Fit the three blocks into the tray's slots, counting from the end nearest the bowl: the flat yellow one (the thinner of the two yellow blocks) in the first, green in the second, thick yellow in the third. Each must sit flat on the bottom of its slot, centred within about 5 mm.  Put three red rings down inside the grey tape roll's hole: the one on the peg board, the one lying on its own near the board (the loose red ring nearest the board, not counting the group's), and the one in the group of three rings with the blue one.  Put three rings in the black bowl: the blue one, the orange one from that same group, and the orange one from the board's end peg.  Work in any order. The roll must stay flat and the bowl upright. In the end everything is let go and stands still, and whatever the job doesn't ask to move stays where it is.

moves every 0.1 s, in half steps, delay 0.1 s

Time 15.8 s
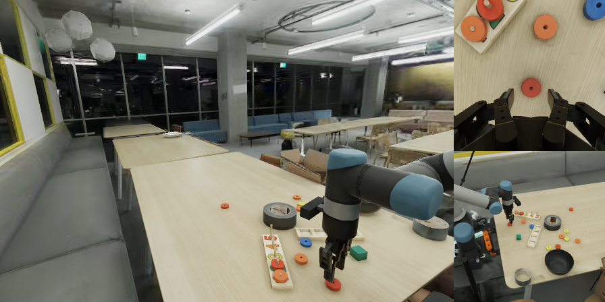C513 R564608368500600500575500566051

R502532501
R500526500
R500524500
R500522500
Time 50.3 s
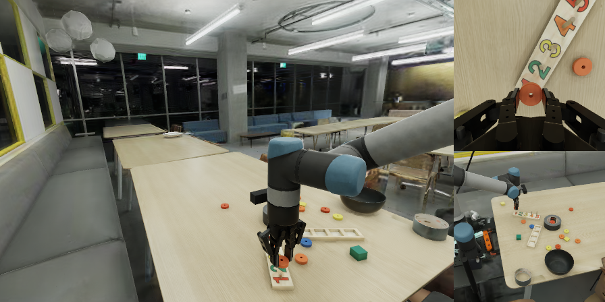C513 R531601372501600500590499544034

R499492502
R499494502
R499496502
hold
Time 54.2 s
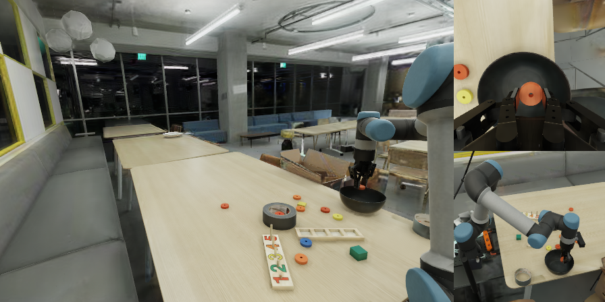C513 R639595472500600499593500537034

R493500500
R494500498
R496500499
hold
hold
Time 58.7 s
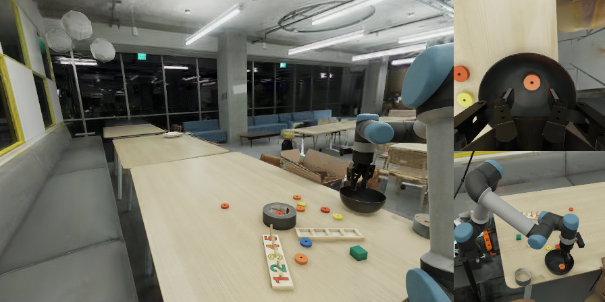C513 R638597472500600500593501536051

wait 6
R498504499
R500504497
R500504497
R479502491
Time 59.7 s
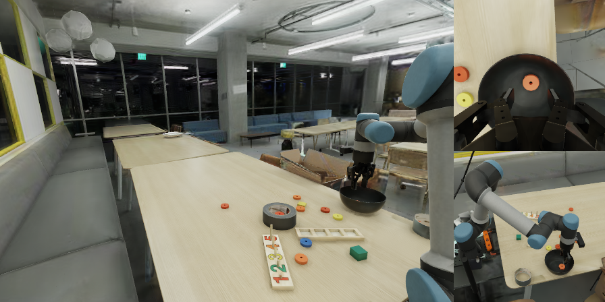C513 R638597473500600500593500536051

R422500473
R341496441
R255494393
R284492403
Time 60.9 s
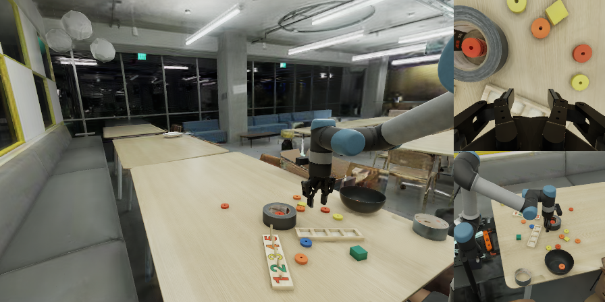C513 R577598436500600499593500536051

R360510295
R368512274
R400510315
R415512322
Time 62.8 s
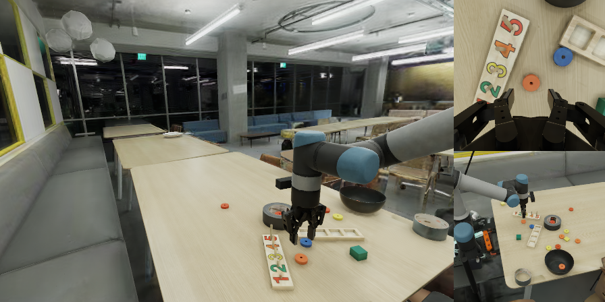C513 R551601391500600500593500536051

R500538500
R500542500
R500544500
R500546500
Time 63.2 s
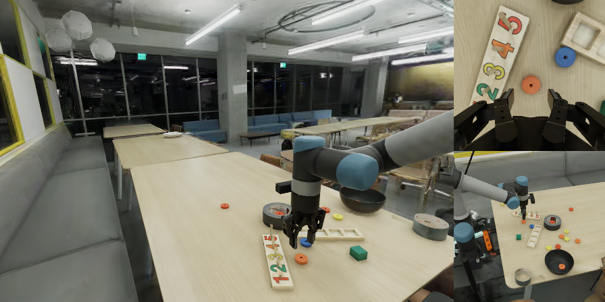C513 R551604391500600500593500536051

R500546500
R500536500
R500534500
R500532500
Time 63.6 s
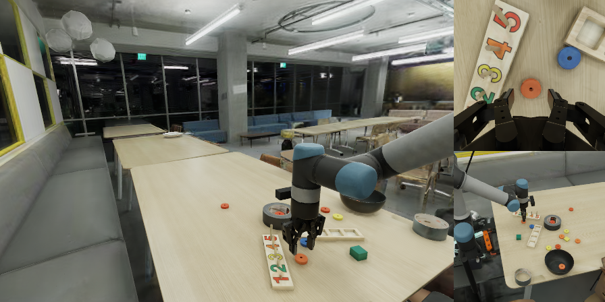C513 R551609391500600500593500536051

R500526500
R500526500
R500526500
R500524500
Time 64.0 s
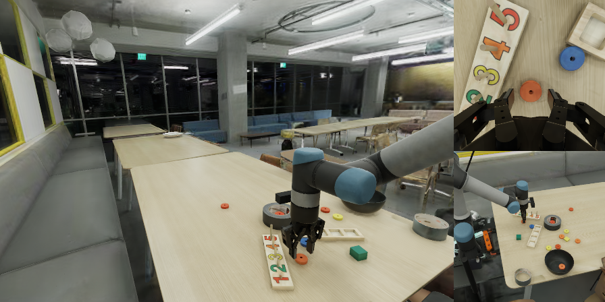C513 R551612391500600500593500536051

R500522500
R500516500
R500512500
R501508498
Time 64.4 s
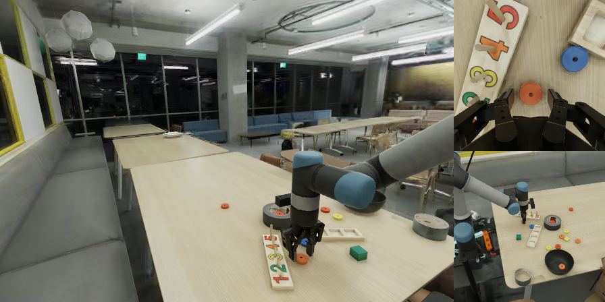C513 R551615391500600500593500536051

R501506498
R501504498
R500502500
R500502500498500499460
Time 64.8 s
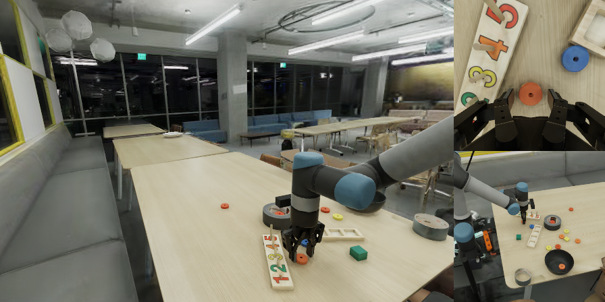C513 R551615391500600500593500536051

R500500500498500499460
R500498500500500500460
R499496502
R499494502500500500460
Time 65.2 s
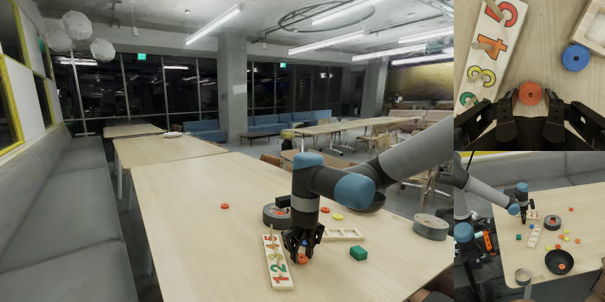C513 R551615391500600499593500536038

R499494502500500500467
R499486502500500500467
R499480502500500500467
R499472502
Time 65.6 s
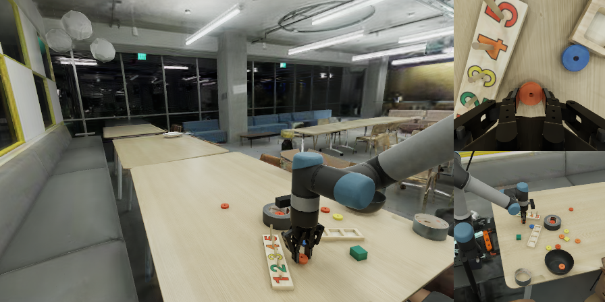C513 R551615391500600499593500536034

R499468502
R499464502
R499464502
R499470502
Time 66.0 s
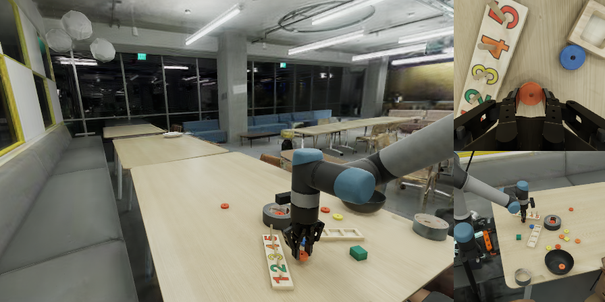C513 R551612391500600499593500536034

R499478502
R499484502
R499490502
R499492502
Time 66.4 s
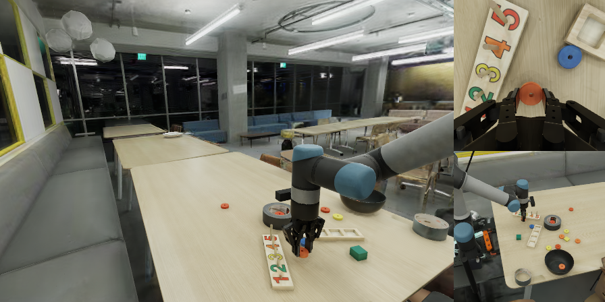C513 R551610391500600499593500536034

R499494502
R499496502
hold
hold
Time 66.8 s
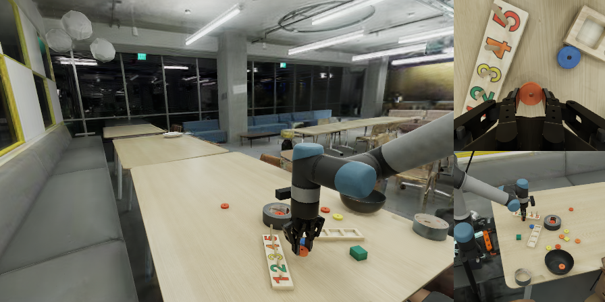C513 R551609391500600499593500536034

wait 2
R505500514
R522492557500506500490
R553480618500514500490
R598466688500524500490
R654454746500534500490
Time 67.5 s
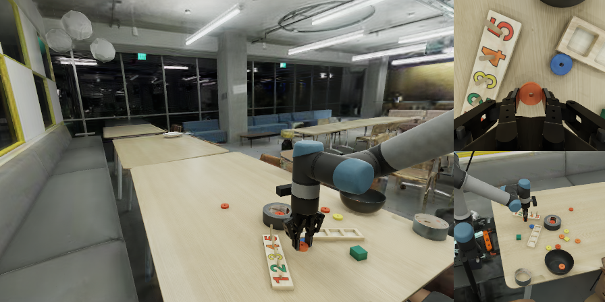C513 R553607397500600500594500534034

R636462707500530500490
R685456729500534500490
R645470666500526500490
R699464687500530500490
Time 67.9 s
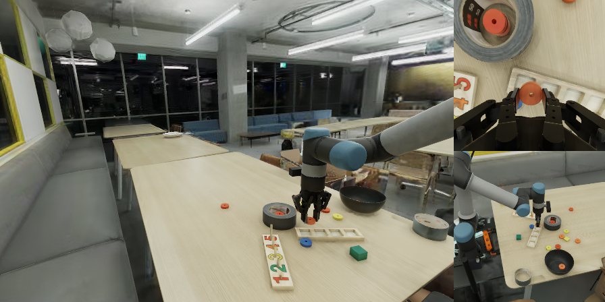C513 R570602424500600500598500521034

R658474639498522499490
R714468658498528499490
R668476616498522499490
R715470627500526500490
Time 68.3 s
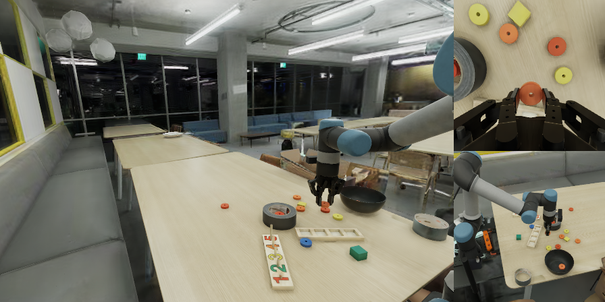C513 R591598444500600500599500510034

R742470622500528500490
R698476593499522502490
R696478579499522502490
R656484556499516502490
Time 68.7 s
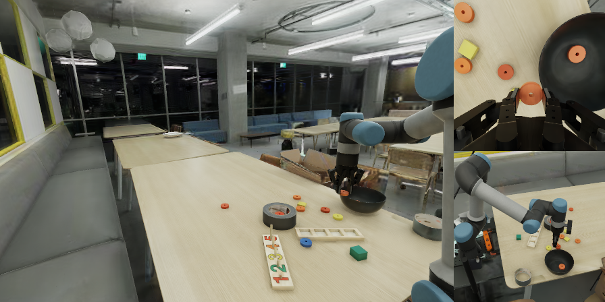C513 R617594458500600500600500499034

R610490537499512502490
R570496521498508499490
R537500511
R519502505
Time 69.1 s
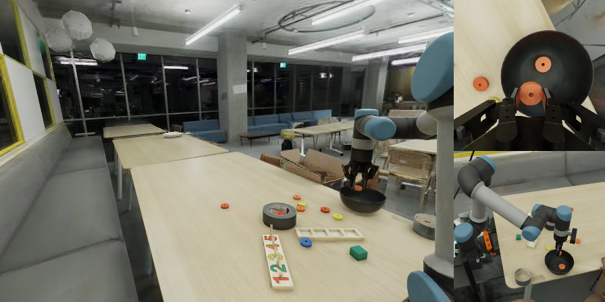C513 R632592463500600500600500494034

R509504502
R504504501
R503504500
hold
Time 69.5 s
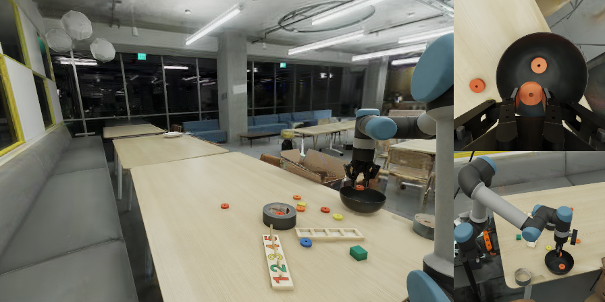C513 R633592464501600500600499493034

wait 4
R497512500
R497522500
R497532500
R498540499
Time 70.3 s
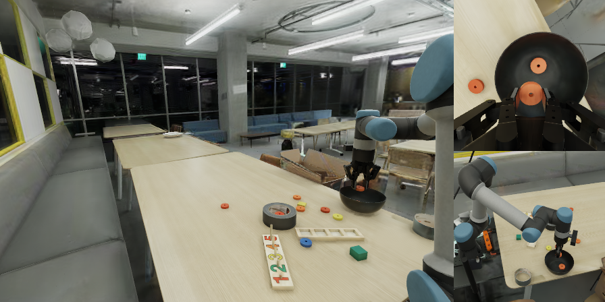C513 R633593464501600500600499493034

R498544499
R498546499
R498548499
R498548499
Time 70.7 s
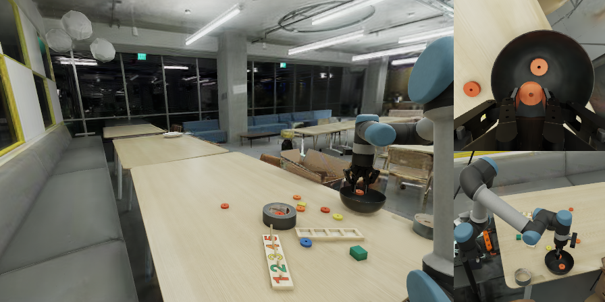C513 R634598464501600500600499493034

R498548499
R497548498
R497546498
R497544498
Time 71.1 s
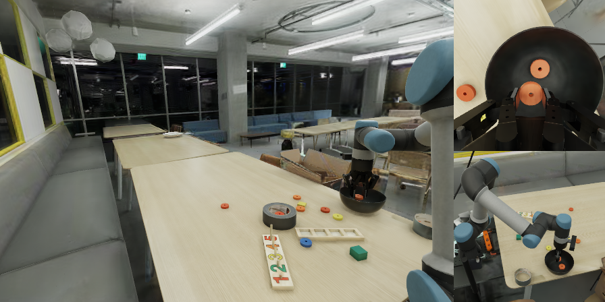C513 R634603464501600500600499493034

R497540498
R498536499
R498530499
R498524499
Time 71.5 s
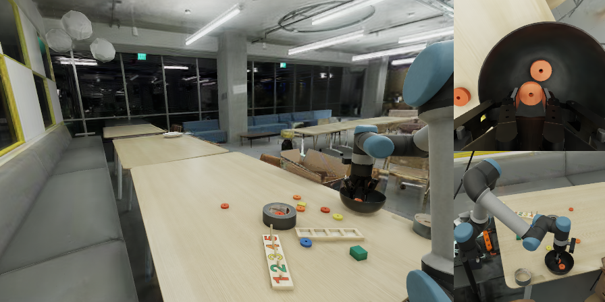C513 R634608464501600500600499493034

R497516498
R497512498
R497506498499500502514
R497504498499500502508
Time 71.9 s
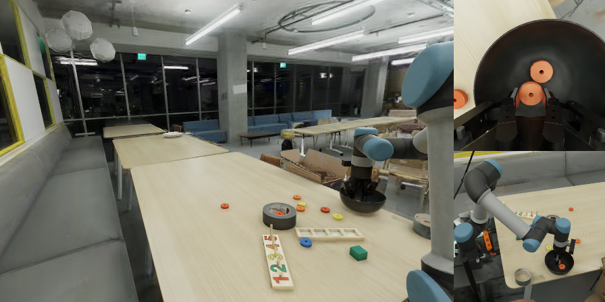C513 R634610464501600500600499493034

R498500499500500500508
R498496499500500500508
R498484499500500500508
R498474499
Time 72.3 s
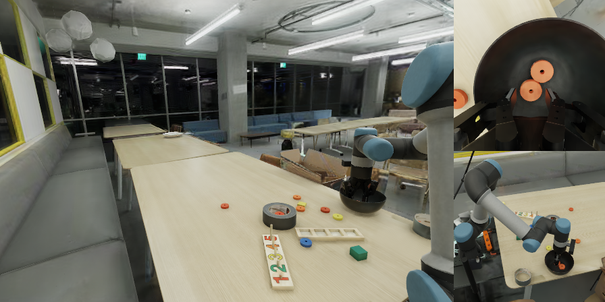C513 R633610464500600499600500493043

R500466500
R500458500
R499456502
R499454502
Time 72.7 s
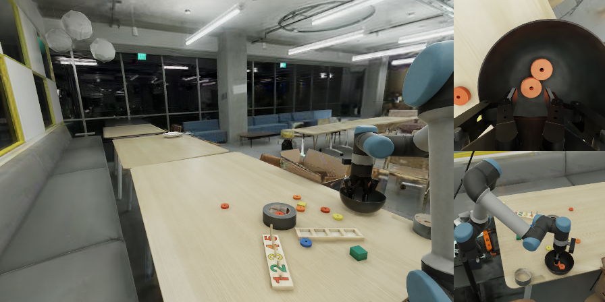C513 R633607464500600499600500493042

R499452502502500501509
R500452503502500501509
R500452503503500500509
R500452503503498500509
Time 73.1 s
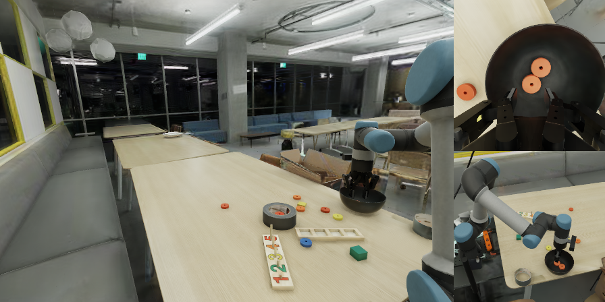C513 R633603464500600499600500493044

R500462503503498500505
R502470501
R500480500
R500486500
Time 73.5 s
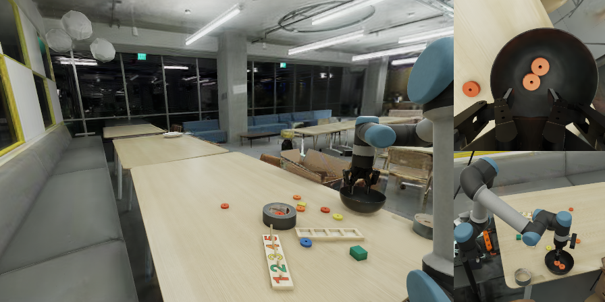C513 R633599464500600499600500493051

R500490500
R500492503
R500492503
R500494503
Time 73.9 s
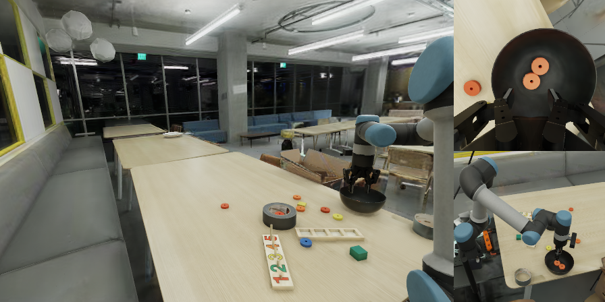C513 R633598464500600500600500494051

hold
hold
hold
hold
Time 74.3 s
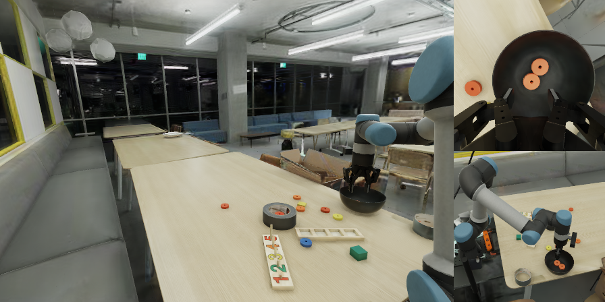C513 R633597464500600500600500494051

hold
R479502491
R422504473
R343504438
R260508392
R288506401
R250510357
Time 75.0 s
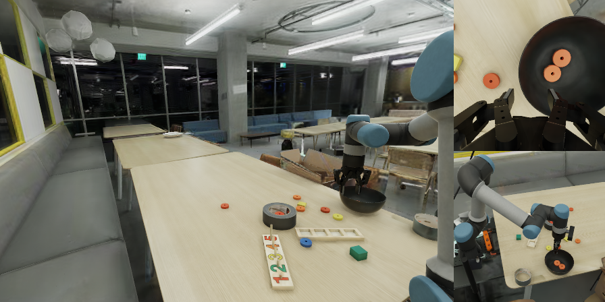C513 R618597458500600500600500494051

R315508386
R286512342
R340512373
R318516333
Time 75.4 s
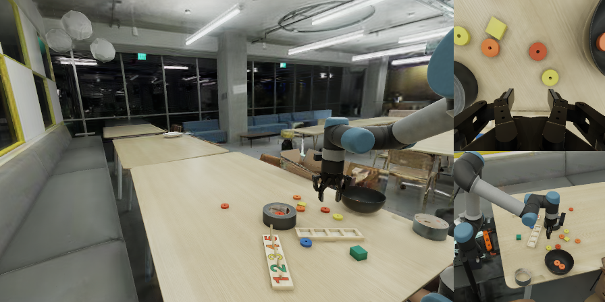C513 R592597443500600500600500494051

R316518306
R356516340
R371516336
R405514367
